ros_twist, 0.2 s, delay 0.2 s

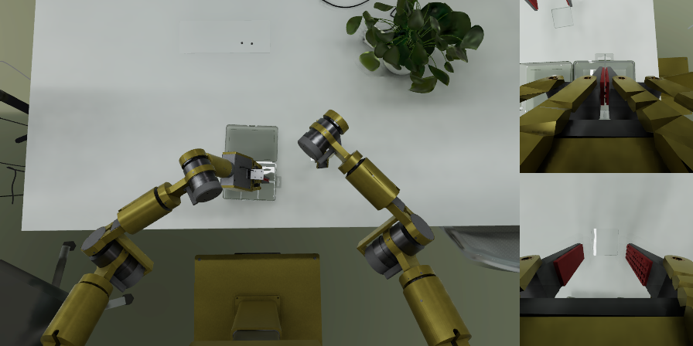R 579 -191 46, 1 -1 -100, -100 -10 -1, 60. L 483 -27 86, -2 -46 -89, -100 6 0, 1. Camera 323 -14 1356, 14 0 -99, -1 -100 0

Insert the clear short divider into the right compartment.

right_twist: {linear: {x: 0.000, y: 0.000, z: 0.000}, angular: {x: 0.00, y: 0.00, z: 0.00}}
right_gripper: {position: 0.061}
left_twist: {linear: {x: -0.004, y: 0.004, z: -0.006}, angular: {x: 0.03, y: 0.01, z: 0.01}}
left_gripper: {position: 0.000}
